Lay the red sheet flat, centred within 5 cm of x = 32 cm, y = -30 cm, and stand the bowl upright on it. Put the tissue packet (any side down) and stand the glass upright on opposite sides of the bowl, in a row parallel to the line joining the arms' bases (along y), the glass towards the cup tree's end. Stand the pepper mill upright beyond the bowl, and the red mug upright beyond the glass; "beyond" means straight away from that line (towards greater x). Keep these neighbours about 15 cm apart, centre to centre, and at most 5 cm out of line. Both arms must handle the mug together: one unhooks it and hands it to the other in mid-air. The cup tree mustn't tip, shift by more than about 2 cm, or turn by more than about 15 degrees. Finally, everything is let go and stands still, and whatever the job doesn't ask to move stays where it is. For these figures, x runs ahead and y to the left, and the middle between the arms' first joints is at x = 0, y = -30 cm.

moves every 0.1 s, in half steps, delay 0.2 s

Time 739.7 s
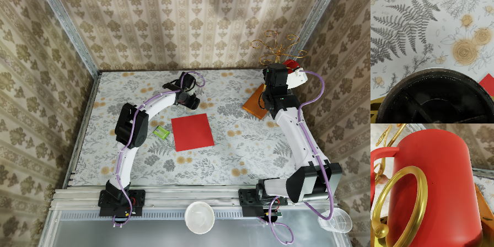C560 R594654395546539580550563441075 L503716410528586544585500447061

R508496499
R508500499
R506500499
R504502499
hold
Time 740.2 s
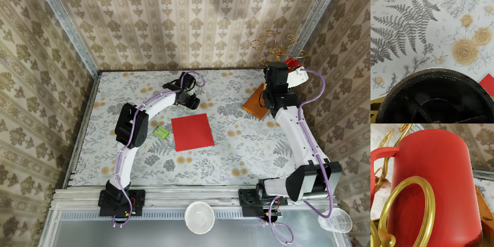C560 R595653396547538580550563440075 L503716410528586544585500447061

hold
hold
hold
hold
R504504497503508495500
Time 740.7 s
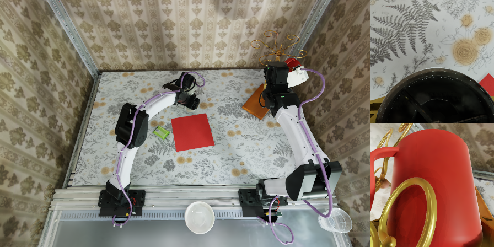C560 R595653396547539579550562440075 L503716410528586544585500447061

R506506497507514491500
R508508497508520488500
R506510499512524486500
R502512502512522488500
R502512502514522489500
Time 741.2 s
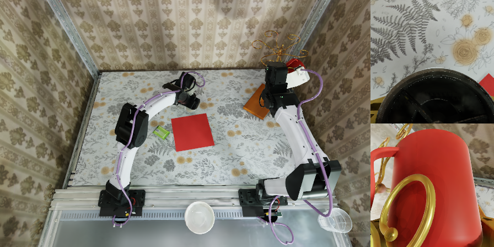C560 R597653395555536576549560437075 L503716410528586544585500447061

R500516502511516494500
R496522503510510496500
R494522503508504499500
R493526505
R491530506
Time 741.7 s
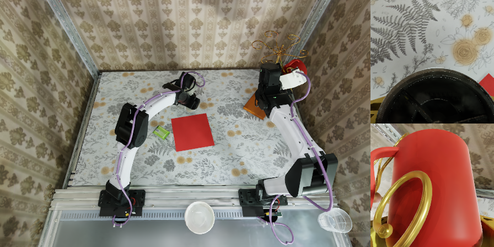C560 R599654395565529571546560434075 L503716410528586543585500447061

R491534508
R489534506
R489532504
R490528502
R488526502
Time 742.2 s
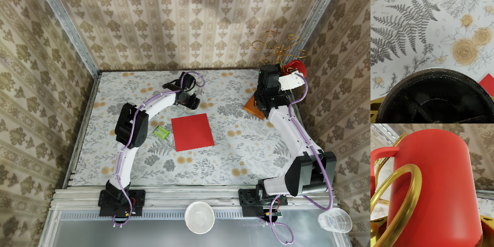C560 R599655396566526571545562435075 L503716410528586543585500447061

R488526500
R488528500
R490524500
R490512502
R490502504
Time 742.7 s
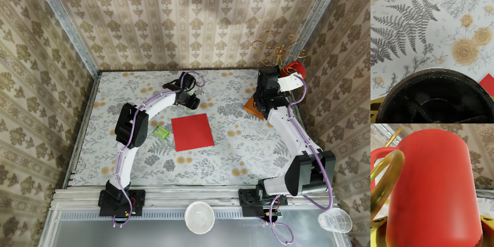C560 R599657396566527571545561435075 L503716410528586543585500447061

R494498503
hold
hold
hold
R498516486 L500500500500500500533
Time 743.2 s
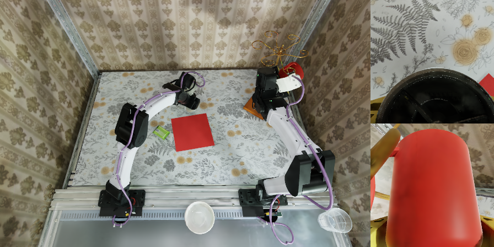C560 R598658396565527571546561435075 L503716410528586543585500447061

R496530474 L500500500500500500533
R493542461 L503496504502500500520
R494528452 L506486509506500497500
R486512444511502504500 L506474511507500495500
R481508438515504504500 L506464511507500495500
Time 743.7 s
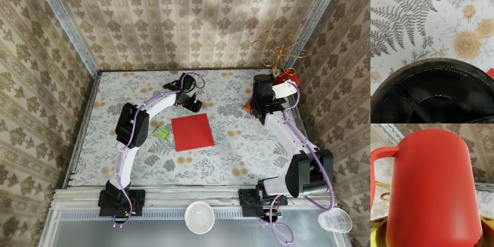C560 R597668393564531570547557432075 L502718408526588541585500447093

R473510440513504502500 L497438496508500497500
R471514440511506502500 L489414484508500497500
R482506452511508502500 L486408478507500495500
R481500461508502499500 L483382472511500492500
R479500463505498493500 L480368467511500492500
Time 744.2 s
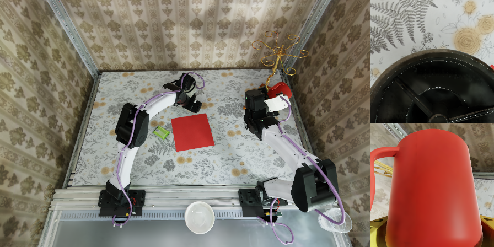C560 R589675384561530573549558435075 L502717407525589539585500447093

R470502465503492491500 L474372458509500492500
R459494477502482486500 L482380454505502481500
R455484487501474480500 L490382455504504467500
R471478495501480482500 L494410465503502471500
R465474500500474478500 L499412470500504464500
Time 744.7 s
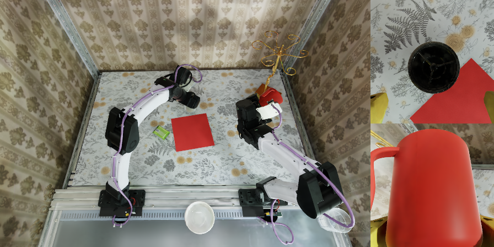C560 R581679379556528578556556439075 L499699402530585542584497446093

R456476504500468476500 L509410472496506456500
R440480504497458472500 L513406467491508449500
R430480508499454470500 L515394467488510445500
R429476510501452469500 L518388464485512446500
R427474511503450469500 L522386462481514447500
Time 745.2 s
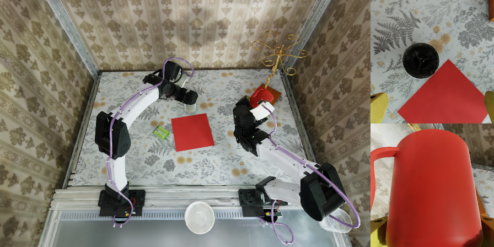C560 R572679380544523587574545450075 L499688398548579537580477445093

R425472511505450469500 L522380462479516447500
R420472510507448468500 L521382460475518450500
R419474510509448468500 L519394458469518453500
R419478510509448468500 L519412458462520458500
R415480511511448468500 L518436460459522464500
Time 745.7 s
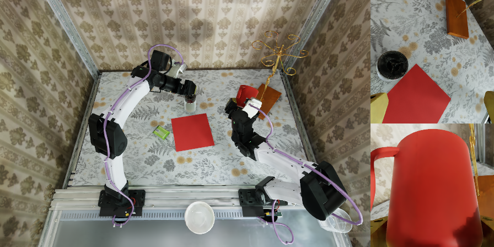C560 R559678381521518596592529474075 L501671394571566524566448446093

R413484511513446467500 L514452461456522471500
R410486509515446467500 L508468464466516480500
R410484507517446467500 L504476467477510486500
R412480507519448470500 L501482469486506490500
R414476505520450474500 L501482480493504493500
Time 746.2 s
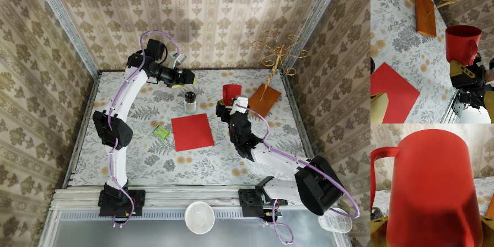C560 R546678384497513599599511502075 L504661392583555505551429452093

R425474503521456478500 L500482486495504493500
R433472501519460482500 L500482488497502494500
R441468500520466486500 L501482492
R447466501518470489500 L499486496
R454464502519472493500 L499486496
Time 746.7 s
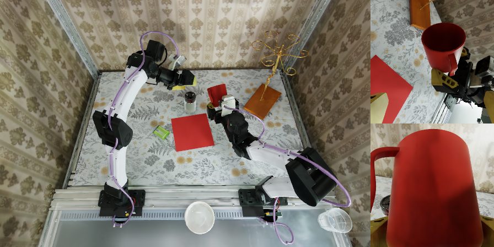C560 R534680385475511596596494526075 L504661389584554501548425455093

R458462503519476495500 L498488498
R462460505518478497500 L498488498
R464458504518480497500 L498490498
R466456506518482499500 L500490498
R467452508518482499500 L500490498
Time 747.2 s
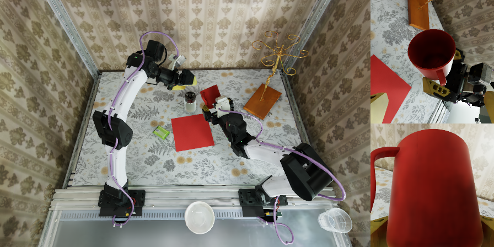C560 R528681385464510593592487537075 L504661389585553500548424456093

R471452507518484501500 L500490498
R477448508517488503500 L500490498
R483448509517490505500 L500492498
R485448509515492505500 L500494500
R487450508515494505500
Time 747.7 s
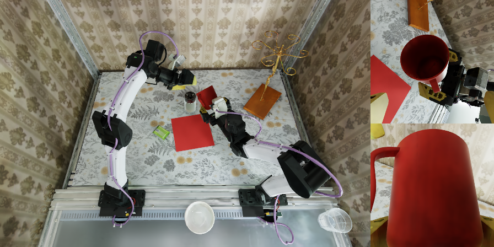C560 R525682384458510590589483543075 L504660389585553501548424456093

R487450508513494506500
R491458508511496506500 L500504502
R495472505507498505500 L500504502
R498490502 L500504502
hold
